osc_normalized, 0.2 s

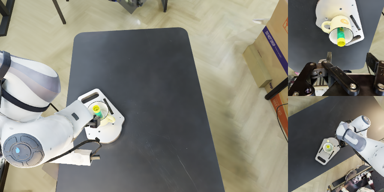R 498 -18 247, 7 52 -85, -99 14 1, 70. Camera 691 -291 907, 3 46 -89, 100 -7 0

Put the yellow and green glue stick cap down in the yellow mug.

[0.000, 0.000, 0.002, 0.000, 0.000, 0.000, -0.66]
